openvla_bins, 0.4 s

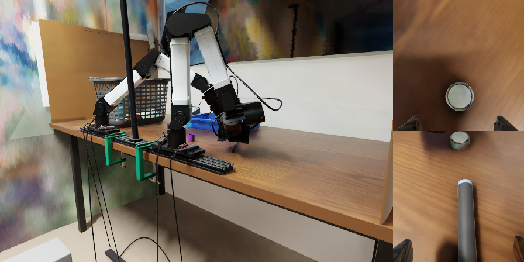R 146 31 890, 21 38 90, 96 8 -26, 63. L 158 -8 1023, 56 82 10, -12 20 -97, 44. Camera 242, 0 -98 -20

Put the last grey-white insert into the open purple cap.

128 129 128 128 128 128 165 128 127 128 128 128 127 114
